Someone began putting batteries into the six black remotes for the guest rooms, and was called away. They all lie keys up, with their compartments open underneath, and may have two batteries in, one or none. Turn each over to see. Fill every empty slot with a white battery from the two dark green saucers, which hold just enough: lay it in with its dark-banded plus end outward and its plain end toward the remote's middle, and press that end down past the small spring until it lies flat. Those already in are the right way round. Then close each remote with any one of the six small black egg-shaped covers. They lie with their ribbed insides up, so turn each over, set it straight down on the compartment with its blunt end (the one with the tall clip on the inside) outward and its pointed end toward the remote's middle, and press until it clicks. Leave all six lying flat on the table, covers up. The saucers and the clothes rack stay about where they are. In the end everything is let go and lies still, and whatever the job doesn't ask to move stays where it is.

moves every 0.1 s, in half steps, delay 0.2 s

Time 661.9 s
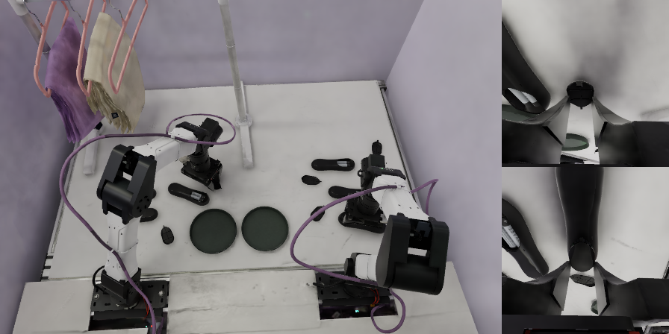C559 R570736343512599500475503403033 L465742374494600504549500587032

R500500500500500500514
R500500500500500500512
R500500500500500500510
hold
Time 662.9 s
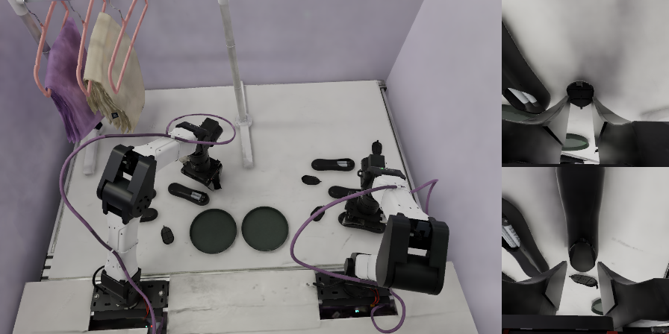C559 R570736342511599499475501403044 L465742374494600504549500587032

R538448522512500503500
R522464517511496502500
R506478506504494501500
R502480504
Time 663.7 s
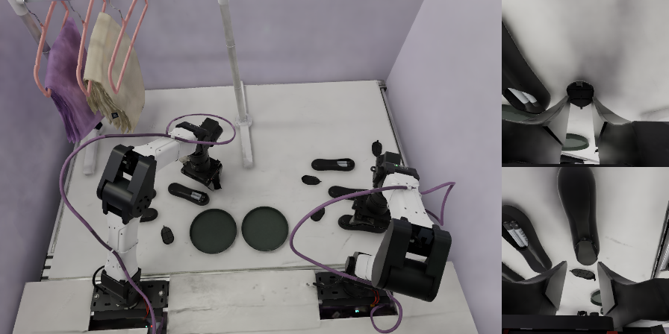C559 R574730341508600498473500404044 L465742374494600504549500587032

R503494502
hold
hold
hold
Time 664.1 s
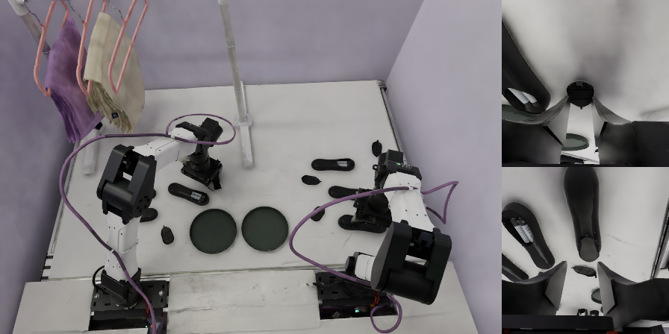C559 R574728342508600500474502404044 L465742374494600504549500587032

hold
R499502502500500500460
R499500502500500500460
R499502502500500500469
R499500502
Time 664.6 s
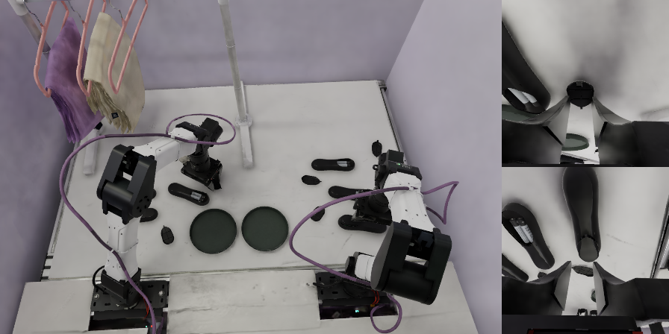C559 R574728342508600500474502404016 L465742374494600504549500587032

R499500502
R499500502
R499500502
R499506497500490500500
R497510493500480500500
R497524491500476500500
R495536490500478500500
R496544488499484502500
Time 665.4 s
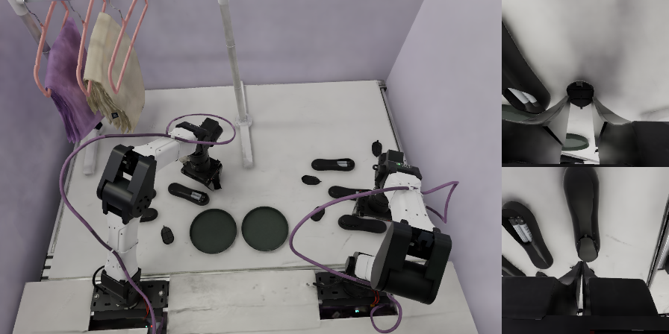C559 R574728342508600500476502403000 L465742374494600504549500587032

R495546490499490502500
R497542493500492500500
R498542496
R496546488497496501500
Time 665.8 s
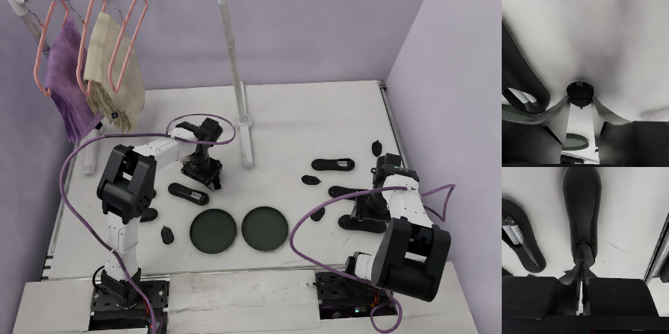C559 R574732341507600500484501401000 L465742374494600504549500587032

R494552477493498503500
R495542475492498502500
R493534474492498502500
R496518483496498499500
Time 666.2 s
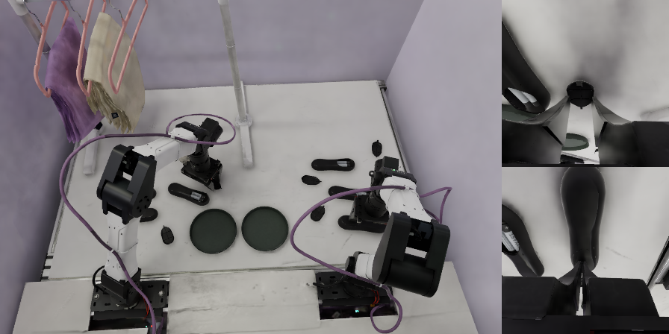C559 R574735341507600500485501401000 L465742374494600504549500587032

R501502496501498498500
R500504493
R500506493
R500506493
R500506493
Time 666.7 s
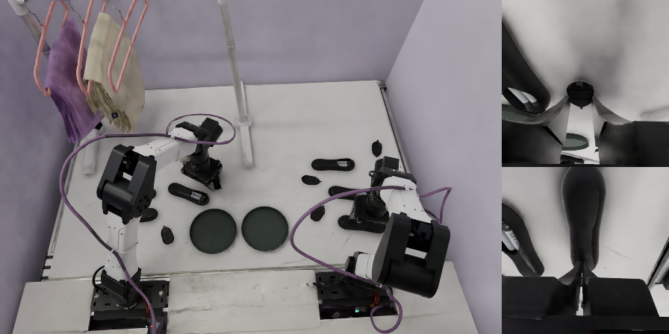C559 R574735341507600501485502401000 L465742374494600504549500587032

R500506493
R500506493
R500506493
R500506493
R500506493
R500506493
R500506493
R500506493
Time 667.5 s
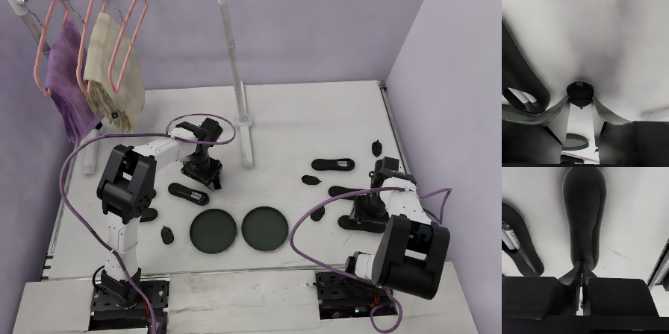C559 R574735341507600502486503401000 L465742374494600504549500587032

R500506493
R500486493497500501540 L500484500
R497468493497500501540 L501468498
R472430503517494511540 L505436496505500489490
R448394514535488520532 L509408494509498479490
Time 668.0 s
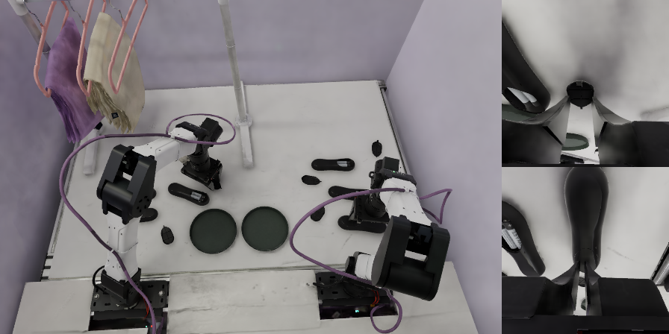C559 R574735341507600503486504401022 L465742374494600504549500587032

R407370547567476536528 L543396514523504450490
R374364566588464552517 L574400533533508426490
R357368584593454563500 L587404535545520408490
R358368598597448568500 L593398541555526397490
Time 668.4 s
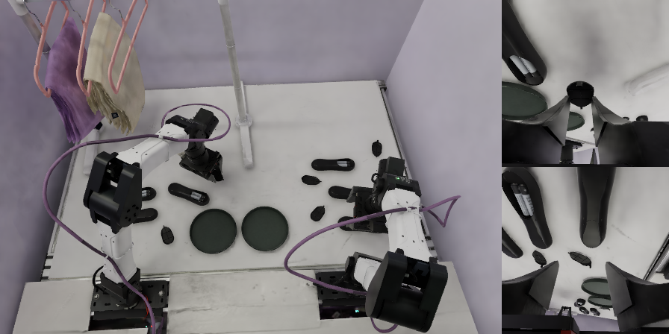C559 R567723343499598522491522403068 L469727375508599513548485586032

R371368600596442562500 L582382532565534397490
R377360597601440558500 L574356526575540396490
R387354582602440549500 L559354512583546401490
R393354569601438542500 L544356498588550409490
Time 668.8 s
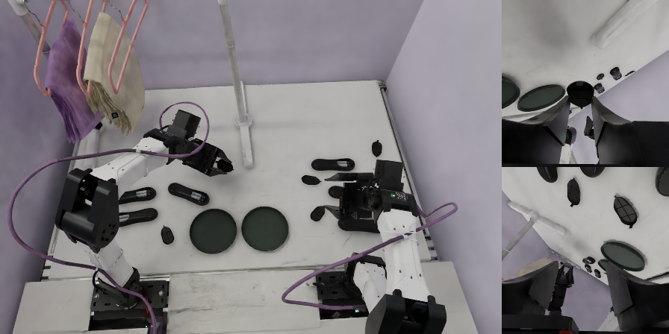C559 R551711352471580552499554416069 L478716376544585528541453578032

R399362553600438536500 L534374481591554418490
R404368545598436533500 L525384469596556426490
R404380531600432529500 L517422452595560435490
R404382519604426527500 L510456440592562443490
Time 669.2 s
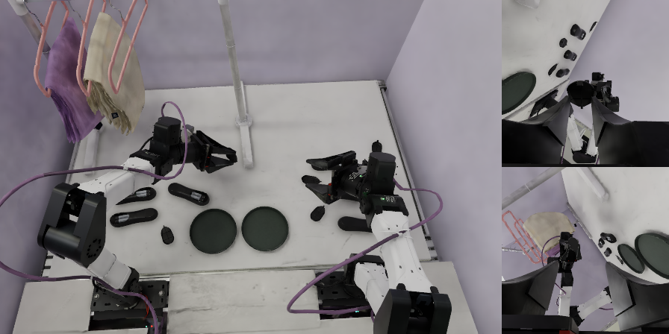C559 R535697362439543566505586449069 L484699375582542539522414546032

R388418511596412529500 L507506445573556457490
R371452504587398528500 L507544452553550470490
R348494514569394526500 L501550465534536481490
R336518529557396523500 L496540476519522489490
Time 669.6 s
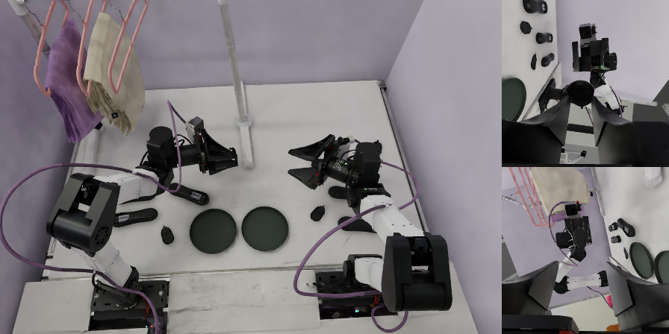C559 R522693368417516553505597478069 L487694369597508525506401510032

R353512524546422521500 L494522484514512493490
R386498507537450517500 L492516490508506495490
R422468492532474513500 L492520495
R433458497526486512500 L492524497
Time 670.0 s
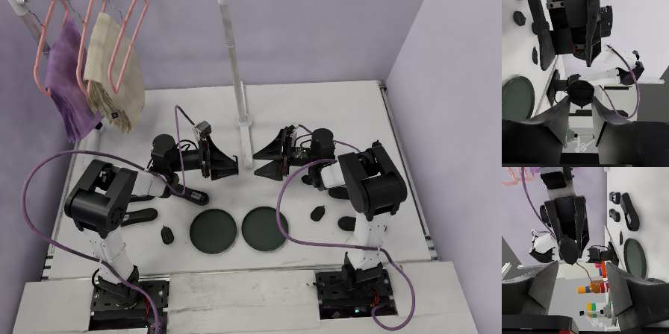C559 R497705373401505513504599489069 L488698366599501514501400500032

R450462501520492510500 L492526497
R459466509516496508500 L494526498
R472470513512498508500 L494524498
R480470513512500508500 L497514501
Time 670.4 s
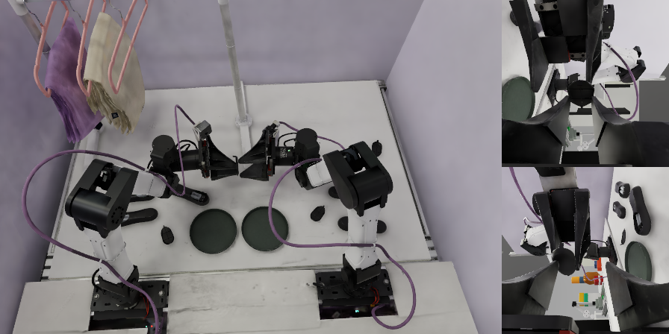C559 R488704370400502504501600496069 L488698366599500513500400498032

R485470512512498508500
R488472511512498508500
R488472511512498508500
R488472511512498508500
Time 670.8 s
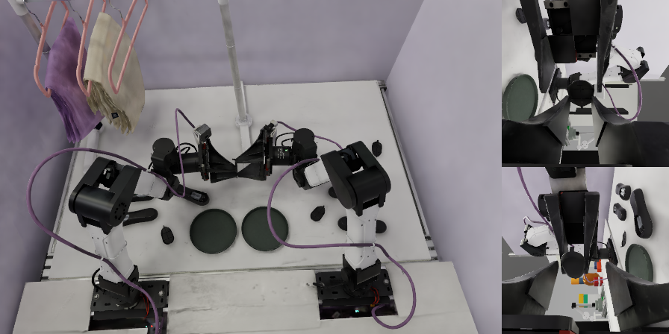C559 R487704371400501504501600496069 L487701365599500513500400500032

R490474508511498505500
R493482503508498503500
R497492501
R500496500
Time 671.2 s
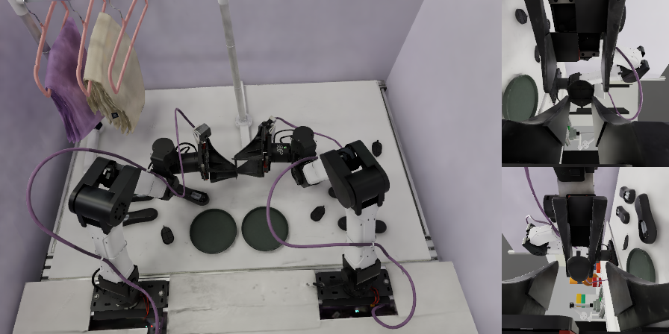C559 R485702372400499504499600500069 L487700365599500513500400499032

hold
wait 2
R501498498500500500460
R501498498500500500460
R501498498500500500465
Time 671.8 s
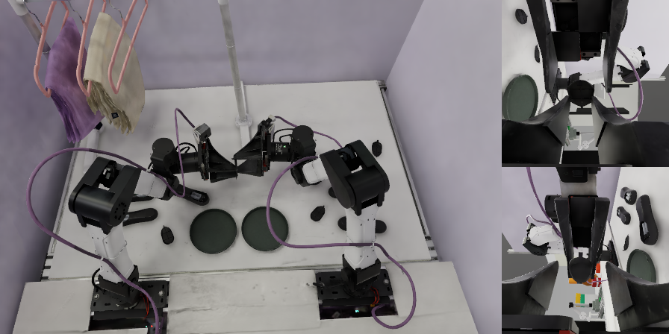C559 R485701372400498504499600501063 L487700365599500513500400499032

R501500498500500500490
R501500498500500500490
R501500498500500500491
hold
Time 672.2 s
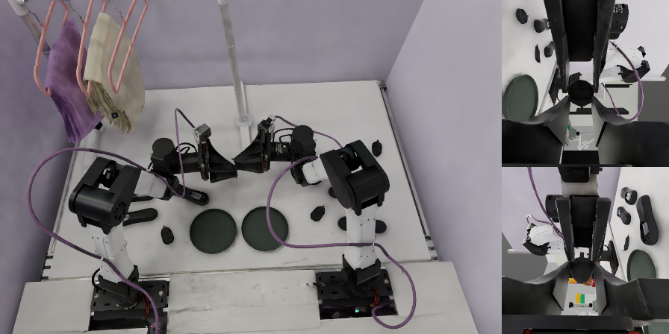C559 R485701372400498504498600501033 L487701365599500513500400500032

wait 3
L500498500500500500525
L500498500500500500525
L500498500500500500520
hold
hold
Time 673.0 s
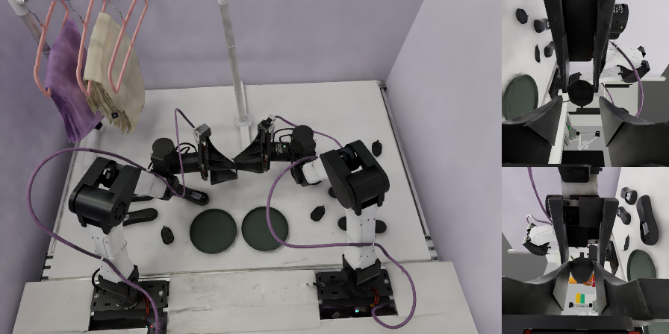C559 R485701372400498504498600501033 L487701365599500513500400500055

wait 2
R516500501 L486498500
R532500502498502499490 L471498498
R562514511485518493490 L447512490496492507500
R588526522471534486490 L431524477490486512500
R606558535447552471490 L429554466476476525500
